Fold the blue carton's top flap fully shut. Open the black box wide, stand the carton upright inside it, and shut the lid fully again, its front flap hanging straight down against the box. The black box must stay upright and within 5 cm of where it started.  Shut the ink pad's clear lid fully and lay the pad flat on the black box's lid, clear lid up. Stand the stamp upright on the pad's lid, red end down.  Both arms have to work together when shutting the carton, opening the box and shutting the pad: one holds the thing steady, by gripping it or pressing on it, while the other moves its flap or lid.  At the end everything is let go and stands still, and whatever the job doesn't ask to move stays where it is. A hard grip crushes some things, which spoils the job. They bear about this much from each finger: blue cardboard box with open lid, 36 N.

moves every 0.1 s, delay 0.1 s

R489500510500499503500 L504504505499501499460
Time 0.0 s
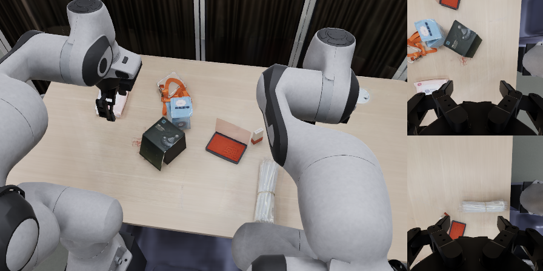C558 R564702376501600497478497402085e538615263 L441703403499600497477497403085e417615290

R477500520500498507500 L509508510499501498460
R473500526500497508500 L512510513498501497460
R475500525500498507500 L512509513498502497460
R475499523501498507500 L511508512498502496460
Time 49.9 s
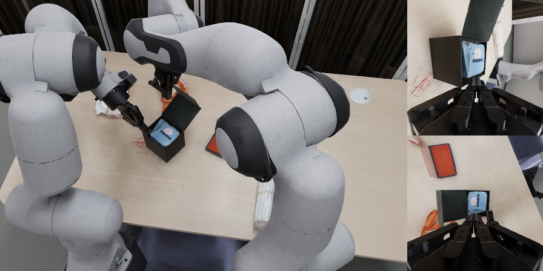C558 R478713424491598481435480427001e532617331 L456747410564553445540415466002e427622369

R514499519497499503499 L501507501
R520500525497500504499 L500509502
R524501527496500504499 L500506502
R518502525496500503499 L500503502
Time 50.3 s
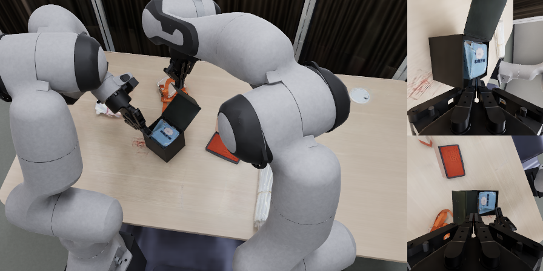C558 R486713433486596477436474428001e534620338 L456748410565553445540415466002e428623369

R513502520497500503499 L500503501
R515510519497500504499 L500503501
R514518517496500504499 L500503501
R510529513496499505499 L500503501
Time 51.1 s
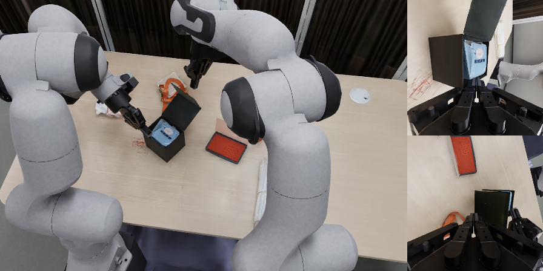C558 R494729443477592469440461430001e536631353 L457748410565553445540415466002e428623369

R499533501497500504499 L500503501
R499535500497500504499 L500503501
R498531499498500504499 L500503501
R497524499498500503499 L500503501
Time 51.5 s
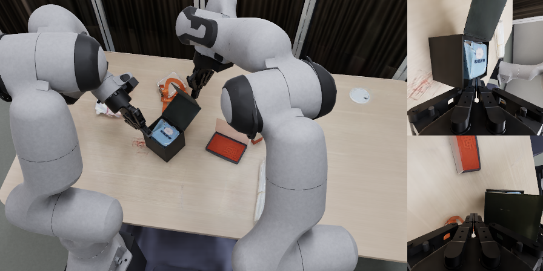C558 R494744443471589465442455432001e536636357 L457748410565553445540415466002e428623369

R491504491 L500503501
R485485484 L500503501
R481471479 L500503501
R484472479 L500503501
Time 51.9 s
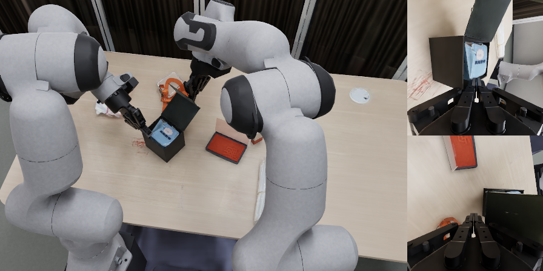C558 R489741437470589465443453432001e536634356 L457748410565553445540415466002e428623369

R491485488 L500503501
R490490486 L500503501
R483492479 L499503501
R479490474 L499503500
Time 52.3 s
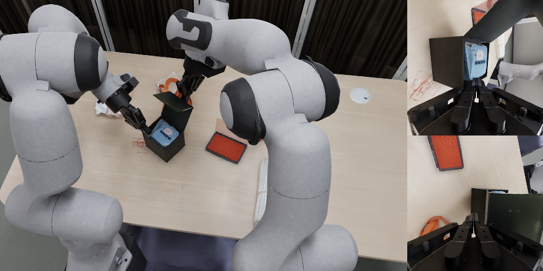C558 R484737432470588464443453433001e535629351 L457748410565553445540415466002e428623369

R482491478 L499503500
R485496480504501497499 L499496500
R483499479508501494499 L499489500
R482501478509500492499 L487488509
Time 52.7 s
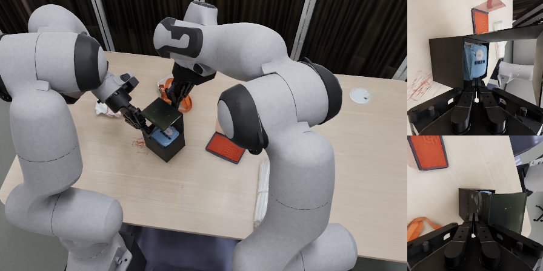C558 R477734423472590467441457431001e534624344 L457748410565553445540415465002e428623370

R486504481508500493499 L477489517
R492507488507500494499 L470493523
R488514484510500491499 L478495518
R484516480511500490499 L487494511
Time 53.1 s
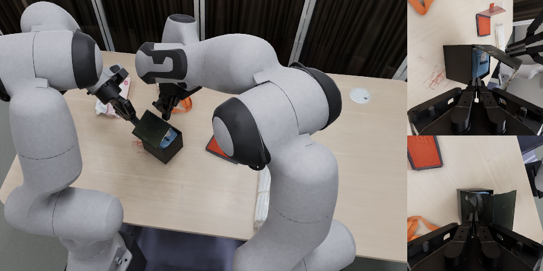C558 R470737416483597480438474426001e530619335 L447745419565554446541416465002e425624372

R488513485508500493499 L493494505
R496512493506501495499 L496496501
R500511499507501495499 L499498499
R494514493507500494499 L500497499
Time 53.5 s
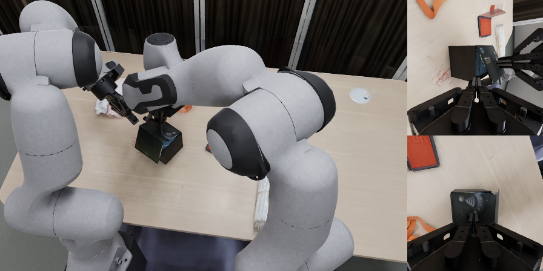C558 R467742411492599491436488424001e528618332 L445745420565553446541415465002e424626374

R493512492505500495499 L500497499
R498506500503500497499 L500496499
R500505502502500498499 L500497499
R499507499502500498499 L500498500
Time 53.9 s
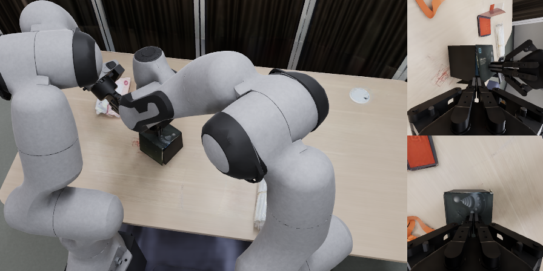C558 R465746409497600496435495424001e526619332 L445744420565553445540415465002e424626374

R497507498503500498499
R498507499503500498499
R500505500
R499504501
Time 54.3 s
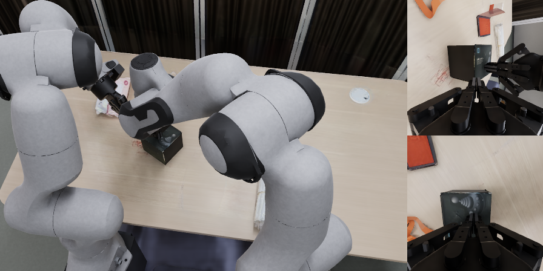C558 R464749408499600499436499424001e525619332 L445744420565553445540415465002e424625373

R499505500501501499499
R499505500
R499505500
R499505500
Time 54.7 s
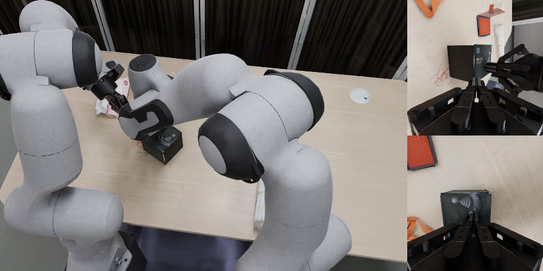C558 R464749408500600500435500424001e525619332 L445744420565553445540415465002e425624372

R499505500
R499505500
R499505500
R499505500
R499505500
R499505500
R499505500
R499505500
R499505500
R499505500
R500493500 L513496496504498504499
R500482500 L527492492508496508499
R500483500 L525492490507497507499
R513488503500495502499 L523493489506497506499
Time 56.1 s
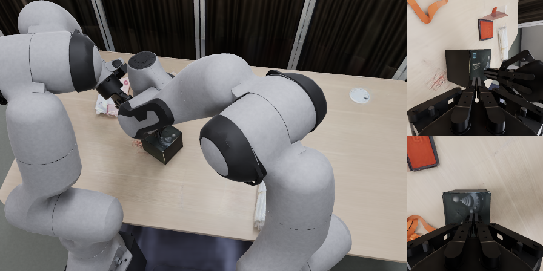C558 R464743408500600500435500424001e526618330 L454741417562562451548422460002e426619364

R525496507501490505499 L522497493508495507499
R522497507501494505499 L522495493507497506499
R521496505501493505499 L522493490506497506499
R521499505500489506499 L516497495506496506499
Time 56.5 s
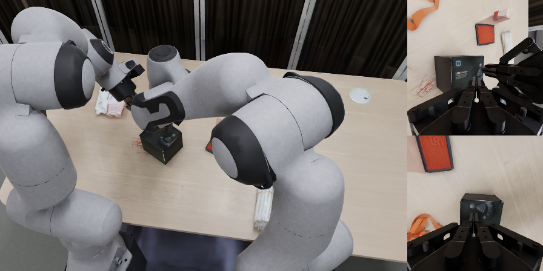C558 R473743411494600501443498418001e530615327 L461739415558570459555429456002e427613352

R530500508501491506499 L521495492507497506499
R531499509501491506499 L525494489507497507499
R524499506501489506499 L521499493507496507499
R525499507501490506499 L520500493507497507499
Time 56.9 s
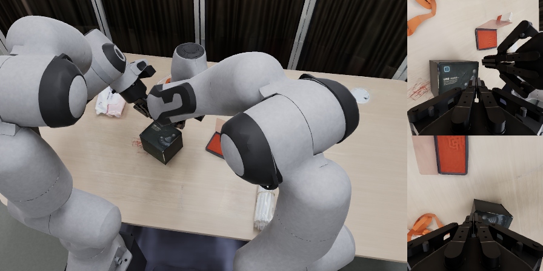C558 R485743414485599501458494409001e535614326 L470738412552580470564440452002e427610341

R530499509501490506499 L521501492507497506499
R528498508501489507499 L520503493508496507499
R526499507500491506499 L519504492507496507499
R527499507500490506499 L520506492507496507499
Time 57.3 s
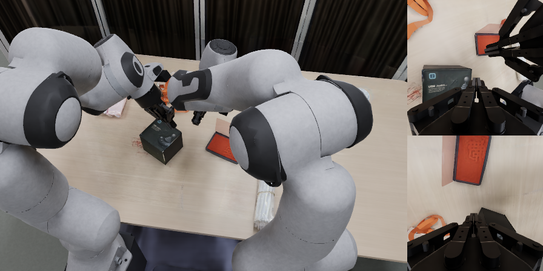C558 R497743418477597500471493405001e538614326 L478738410546586479571450450002e427609335

R526498508501488507499 L519508494507496507499
R527498509501491507499 L519509494507497506499
R528499509500491506499 L519512493507497506499
R526500509501488506499 L518514494508496507499
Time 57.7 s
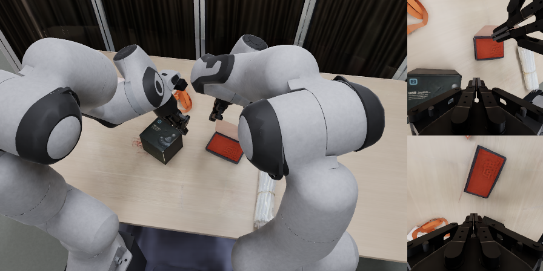C558 R511742421468595497488493401001e542614328 L487742407538592491578463449002e430609332

R525499510501490506499 L517515493507497507499
R528499510500491506499 L518515494507497507499
R527499509500488507499 L517515496508496507499
R525500509500490506499 L517514495507497507499
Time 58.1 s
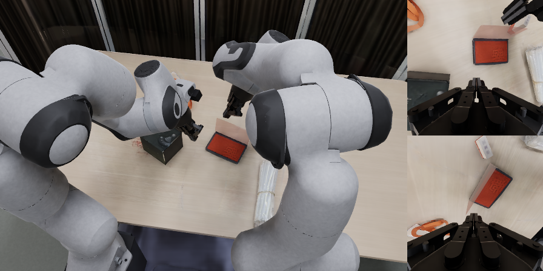C558 R522742424461592493504494400001e546616331 L495748405529596503583476450002e434609334

R526503509501491506499 L518515493507497507499
R519504507501489506499 L515513497507496507499
R518504507500491506499 L516514496507497506499
R512502505500495504499 L509508497504498503499
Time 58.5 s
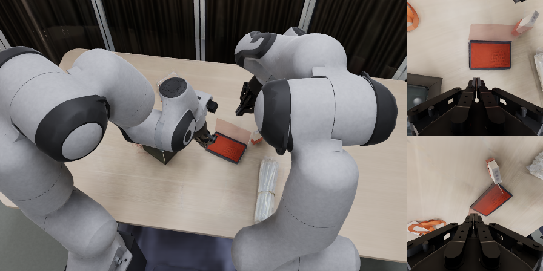C558 R533744427455588488518496402001e550618337 L503754401520597512587489451002e440611339

R503506502500496503499 L505505500503498503499
R498509500500495503499 L506505499504499503499
R501512502500495503499 L510507496504499503499
R503509503500496502499 L507506498503499502499
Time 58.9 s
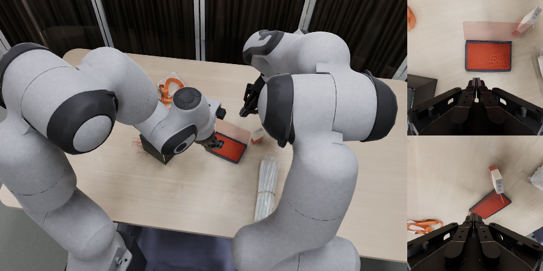C558 R535748427452587486524498403001e552621341 L506757400515597517588494453002e442612342

R501505502500496502499 L504503500502499502499
R500504501500497502499 L505503499502499502499
R501506501500497502499 L506504498502499502499
R501506501500497502499 L506504499502499502499
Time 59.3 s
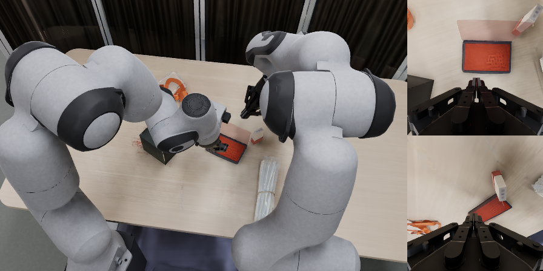C558 R535751427451586484529499404001e553623344 L508759400512597520589499454002e445613343

R499504502 L505502500
R499501502 L502501500
hold
hold
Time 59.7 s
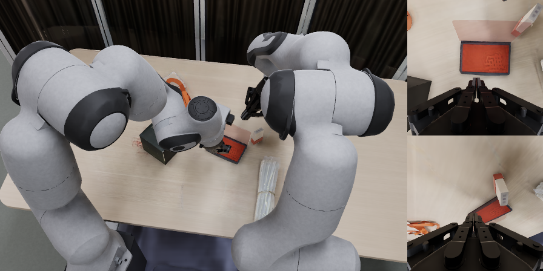C558 R535752428450585484530499405001e554624345 L509759400511597521589500454002e446614344

hold
hold
hold
hold
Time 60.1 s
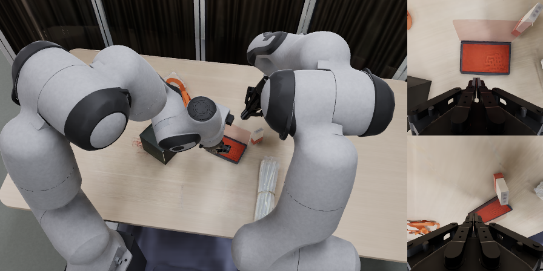C558 R535752428450585483530499405001e554624345 L509759400511597521589500454002e447614345

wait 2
R498506500 L501509503
R497512500 L501518506
R496517500 L502523507501501500499
R496516501 L502520506
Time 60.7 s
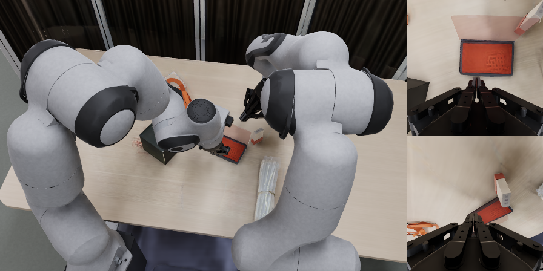C558 R534756427450585483530499405001e554625347 L509765401511597521589500454002e451616347

R496513500 L502514503
R496512499 L501512502
R493504490 L501507502
R490497480 L501503501
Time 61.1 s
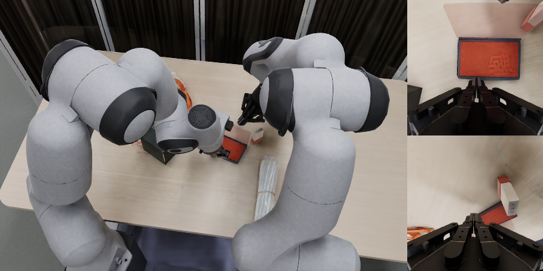C558 R533760427450585483530499405001e554627348 L509770402511597522589500453002e456620350

R488494473 L500502501
R488498471 L500502501
R487505472 L500502501
R486507476 L500502501
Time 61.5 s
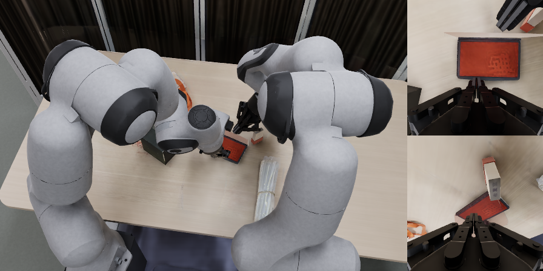C558 R528759416450585483530499405001e552622343 L509770402511597522589500453002e457620350

R490504486 L500502501
R493506490 L500502501
R495509491 L500502501
R494511489 L500502501
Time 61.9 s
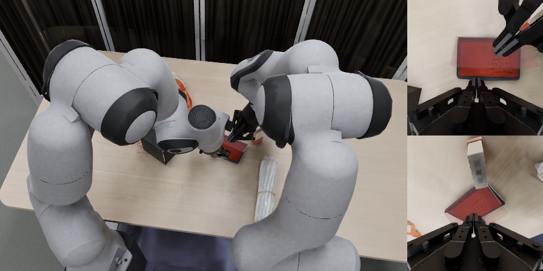C558 R524762410450585483530499405001e550621341 L509770402511597522588500453002e457620350

R494509492 L500502501
R497506495 L500502501
R499506496 L500502501
R500508496 L500502501
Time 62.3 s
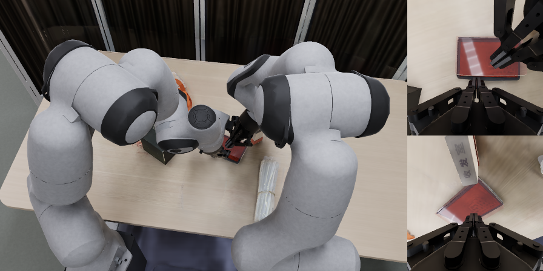C558 R522765407450585483530499405001e550621341 L510770402511597522588500453002e457620350

R499508496 L500502501
R500505498 L500502501
R500504498 L500502500
R500505498 L500502500
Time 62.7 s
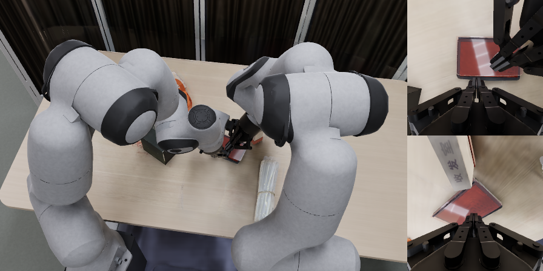C558 R522767406450585483530499405001e550622342 L510770402511597522588500453002e457620350

R500505498 L499502500
R500504498 L499502500
R500504498 L499502500
R500504498 L500502500
R500504498 L499502500
R500504498 L499502500
R500504498 L500502500
R500504498 L500502500
R500504498 L499502500
R500504498 L499502500
R500504498 L499502500
R500504498 L499502500
R500504498 L500502500
R501494499501500500540 L498487498
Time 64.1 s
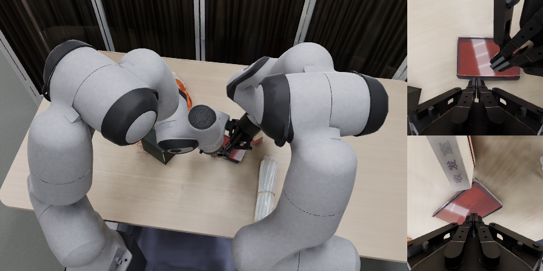C558 R522767406450585483530499405001e550621341 L510770402511597522588500453002e455619349

R502484499501499500540 L497473495
R506480501501498499540 L496470496499506501540
R509483502500498498532 L495481498499511502540
R511491503500498498524 L498498503498514502540
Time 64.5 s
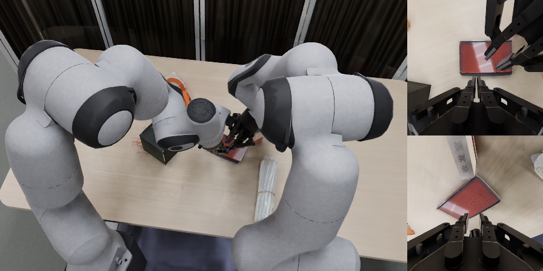C558 R523761407450585484532500405026e549619338 L509761401511597521586501448009e448615346

R511491504500498499515 L501501505499516503540
R511489504500498499506 L502501506499517503540
R511488504500498499500 L501501507499517503540
R510490504500497498500 L501502506498518503540
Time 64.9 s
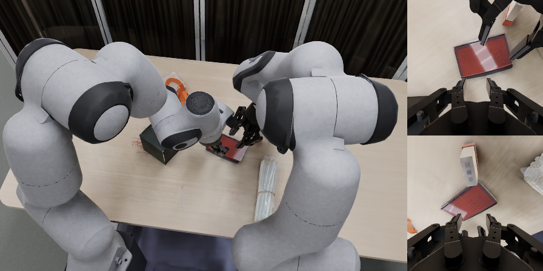C558 R527757408452586482535500406045e550618336 L509761403512598517571504429042e446615348

R510490504500497498500 L500502507498518503539
R510490504500498498500 L502502507498517503530
R511490504501498499500 L501502507499517503522
R512491504501498499500 L501502506499518503514
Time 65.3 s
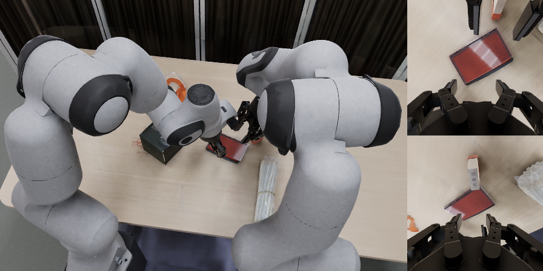C558 R532753411455587481539500408045e551617335 L509763406511599512546505411080e446617352

R511492504500497499500 L501502506499518502505
R511492505500497499500 L501502507498517502500
R511493506500498499500 L501502507498517503500
R513495505501498498500 L501502506499518503500
